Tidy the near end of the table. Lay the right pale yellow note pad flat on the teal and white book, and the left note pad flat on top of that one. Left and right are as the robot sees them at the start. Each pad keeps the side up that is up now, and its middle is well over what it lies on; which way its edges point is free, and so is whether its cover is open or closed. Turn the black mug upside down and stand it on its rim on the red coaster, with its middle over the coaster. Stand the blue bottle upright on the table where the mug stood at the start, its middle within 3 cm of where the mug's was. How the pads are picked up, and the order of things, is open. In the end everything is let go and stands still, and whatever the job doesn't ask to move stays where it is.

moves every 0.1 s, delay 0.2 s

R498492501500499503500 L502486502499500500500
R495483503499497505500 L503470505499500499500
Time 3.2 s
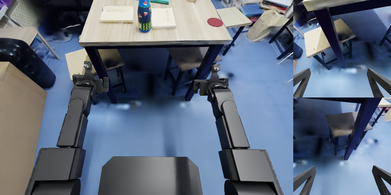C560 R567632347511555583599488496099e570607229 L431628351492551586599517499099e423606234

R491469509500495510500 L510442518501501499500
R490457516500494514500 L516425528502501498500
R489450523501494514500 L523418537504502498500
R486451526502494514500 L532425538502503497500
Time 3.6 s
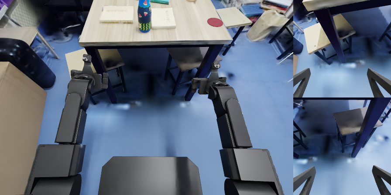C560 R561626348495561579600504504099e570607232 L432616354491559580599517499099e424605241

R481457525500493515500 L537435540500503497500
R478461525499493516500 L536437542501502498500
R473463526499493516500 L534443544499501498500
R468467525498493517500 L535450544497502498500
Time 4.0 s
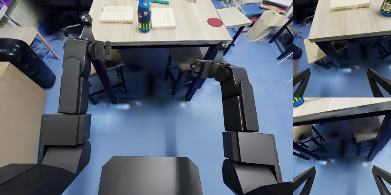C560 R554609357474558577596525514099e570604244 L444589369494560579599514497099e429598264

R464467523497492519500 L534452546496502498500
R463466522497491521500 L533453547496501498500
R460464518497490523500 L530456547495501498500
R458465514496489525500 L529460545493502498500
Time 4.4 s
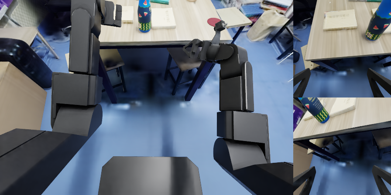C560 R540595366450549571583550524099e564601258 L456568386496565576599511496099e438583287

R461469505496489524500 L518472535492502498500
R465473499495489523500 L510482527493501498500e500458527
R477482496496492517500e498497506 L502496516494501498500e494474514
R485489496498495512500e507498502 L497504509495501501500
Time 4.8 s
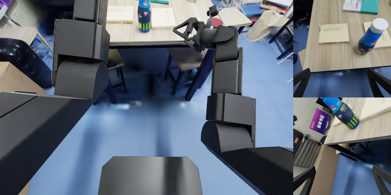C560 R524581368425531558556576533099e558598266 L465553400501570571600506493099e444565302

R494498496499497502500 L492503504
L494501502
L497497502
L497496502
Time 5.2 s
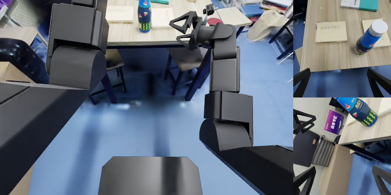C560 R520578367419522555545583533099e557597267 L465555402501574567599506492099e443560305

L497497501
L497497501
L496498501
L498498501
hold
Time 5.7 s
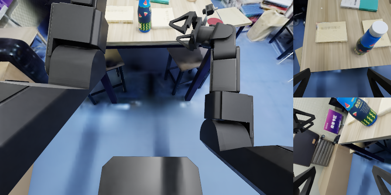C560 R520578367419523555546583533099e557597267 L464554402501574567600506492099e443560305

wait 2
B505498498
B510497496
B514495495
B518493495
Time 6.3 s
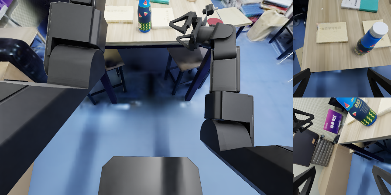C560 R520578367420523555546582533099e558597268 L464554402501574567600506492099e443560306

B519493494
B519492494
B519492494
B519492494
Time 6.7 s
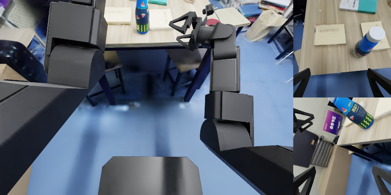C561 R526577369419523554546582533099e564596270 L470553403500574567600506493099e449559306

B519492494
B520492494
B520493494
B520493494
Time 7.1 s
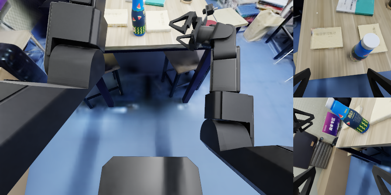C560 R529578372418523553545582534099e569597273 L473554406499574567600506494099e453560309

B520493494
B519492494
B519492494
B519492494
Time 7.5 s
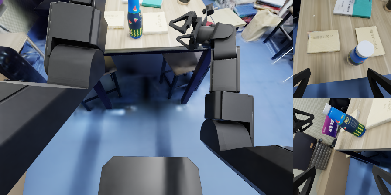C561 R526579369419523553546582534099e565598270 L470555403500574567600506494099e450560306

B519492494
B519492494
B519492494
B519493494
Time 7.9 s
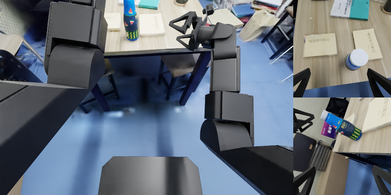C560 R527577370419523554546582533099e565596271 L471553404500574567600506493099e450559307

B520493494
B520493494
B520492494
B520492494
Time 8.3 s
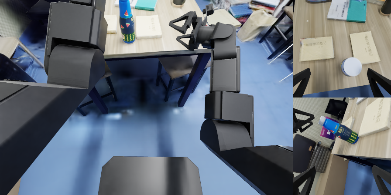C560 R528578368419523554546582533099e567597269 L472553402500574567600506493099e452559305

B519492494
B519492494
B519492494
B519492494
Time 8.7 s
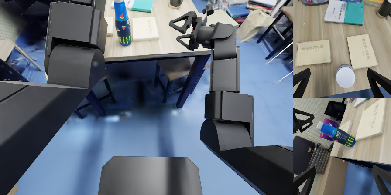C560 R524578370418523553546582534099e564597271 L468554404499574567600506494099e448560306

B519493494
B520493494
B520493494
B520492494
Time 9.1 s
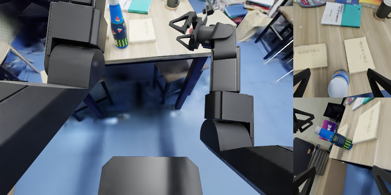C560 R528579373419523554546582533099e565598274 L472555408501574567600506492099e451561311

B520492494
B519492494
B519492494
B519492494
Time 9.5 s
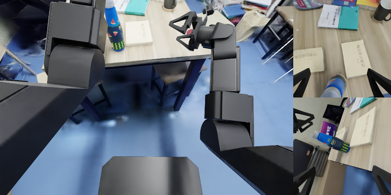C560 R526577370419523554546582534099e565596271 L470553404500574567600506493099e449559307

B519493494
B519493494
B520493494
B520492494
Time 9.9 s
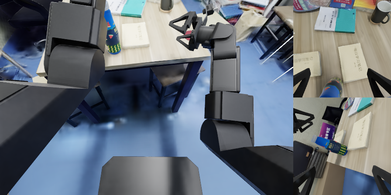C560 R526578371419523553546582534099e565597272 L470553405500574567600506494099e450559308

B520492494
B520492494
B519492494
B519493494
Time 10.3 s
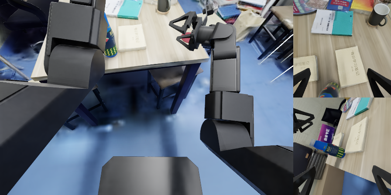C561 R529579369420523555546582533099e565598269 L473555404501574567599506492099e451561307

B519493494
B519493493
B520492494
B520492494
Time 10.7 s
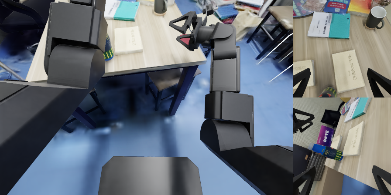C560 R528577372418523553546582534099e568596273 L472553405499574567600506494099e452559308

B520492494
B520492494
B519492494
B519493494
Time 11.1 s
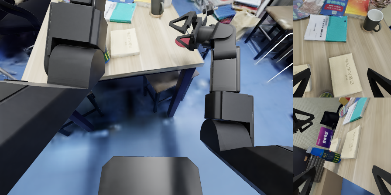C560 R522580368419523553546582534099e561599269 L466555403500574567600506493099e446561306

B519493494
B519493494
B520493494
B520492494
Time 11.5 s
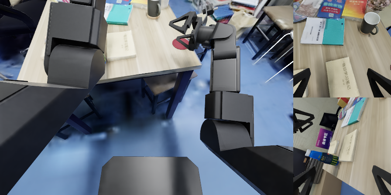C561 R527578370419523553546582534099e566597271 L471554404500574567600506494099e451560307

B520492494
B520492494
B519492493
B519493494
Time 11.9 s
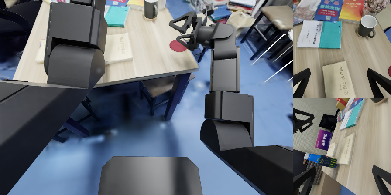C561 R523579374419523553546582534099e562598275 L467555408500574567600506494099e447561311

B519493494
B519493494
B520493494
B520492494
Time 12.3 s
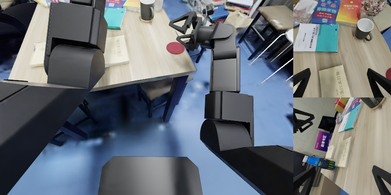C561 R527575366419523554546582533099e566594267 L471551400500574567600506493099e451557303

B520492494
B520492494
B520492494
B519493494
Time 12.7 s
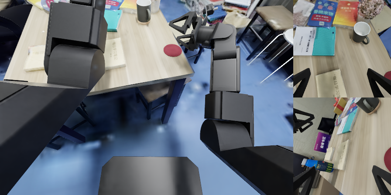C560 R529581368418523553546582534099e569600269 L473557402499574567600506494099e453562304

B519493494
B519493494
B519492494
B520492494
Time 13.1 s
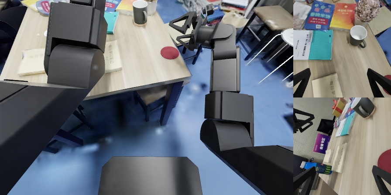C560 R526575369419523554546582533099e564595270 L470551404500574567600506493099e449557307

B520492494
B520492493
B520493494
B520493494
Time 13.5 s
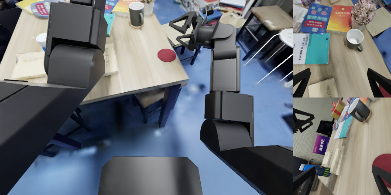C560 R529577366419523554546582533099e567596267 L473552400500574567600506493099e452558303

B519493494
B519493494
B519492494
B520492494
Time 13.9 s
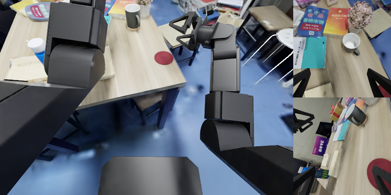C561 R531577371419523554546582533099e570596272 L475553405500574567600506493099e455559308

B520492494
B520493494
B520493494
B520493494
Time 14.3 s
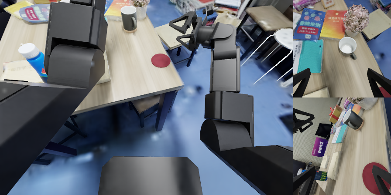C560 R526578370419523553546582534099e565597271 L470554404500574567600506494099e450560307

B519493494
B519492494
B519492494
B519492494
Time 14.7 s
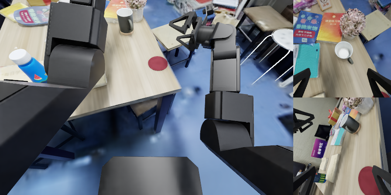C560 R526577370418523553546582534099e566596271 L470553403499574567600506494099e450558306

B520493494
B520493494
B520493493
B520493493
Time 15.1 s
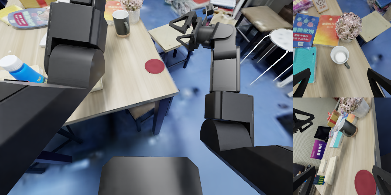C561 R526578370419523554546582533099e565597271 L471554405500574567600506493099e450560308

B520492494
B520492494
B520492494
B515494496
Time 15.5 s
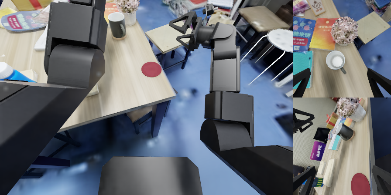C560 R529572371419523554546582533099e567591271 L473548405500574567600506493099e452554308

B510496497
B506498499
hold
hold
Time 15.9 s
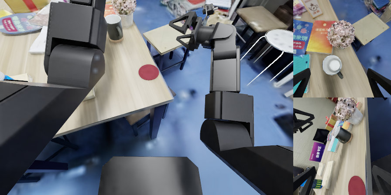C560 R527579370418523552545582534099e568598271 L471555403499574567600506495099e452561306

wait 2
R499495500 L499488501
R498491501500499501500 L498475502
R495482504500497506500 L495452512500499499500
R491475508500496510500e508490515 L491440520499499498500
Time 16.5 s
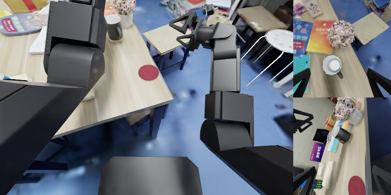C560 R527579369418524552545583533099e568597272 L470552403499575567600506495099e452555308

R488475510499495513500e508488517 L485447525497499498500
R487488507497493510500 L481463525496498499500
R489495503496494511500 L479494517494497499500
R489497498496495511500 L482512509493498498500
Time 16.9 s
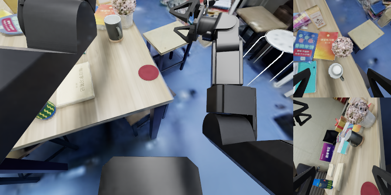C560 R524569372412511546529589536099e569595276 L468527412499574567600505495099e451538313

R488499488496495513500e499506493 L485534500493499498500e488509498
R488502481497495514500e503510486 L485543492494498498500e487527495
R490516474497494509500 L485556485496498501500
R495517472497495509500 L490569481497499500500
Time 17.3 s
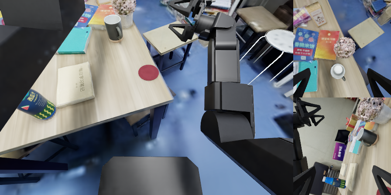C560 R520566369408496539511593534099e568596275 L463534413501579561600502497099e448534313

R497512477498496509500 L495571482498499499500
R497508480499497510500e506509482 L496565484
R496508486498497509500e509506487 L495556489500500499500
R495516487498496503500 L495554491499499499500
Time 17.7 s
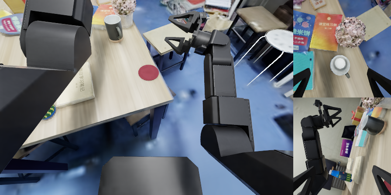C560 R519570360408483535495595531099e568600268 L461562407501582557600501498099e446553308

R499511494499498503500 L494541495
R498510497498498503500 L495532496
R498508499498499502500e507500499 L496516498
R498507499e507500499 L496509498
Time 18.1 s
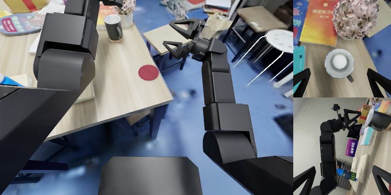C560 R519573357407481531491595531099e570601265 L460578405501582558600500498099e445563304

R499508498 L496508498
R500506499 L496508498
R499506499 L496508498
R499506499 L496507498
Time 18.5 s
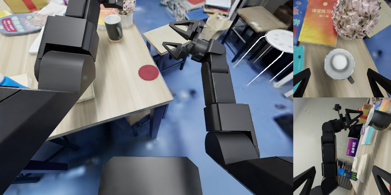C560 R518574357407481531491595531099e571601265 L460578405501582558600500498099e445564303

R499505499 L496507498
R500503500 L497505499
L498503500
hold
hold
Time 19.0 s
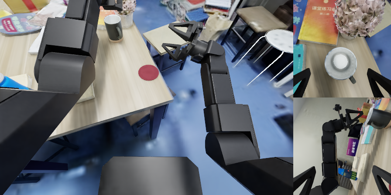C560 R518575356407481531490595530099e571601265 L459580404501582557600500498099e445564303

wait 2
L501508506499501500500
L502515513
L502522511
L505519509
L506522505
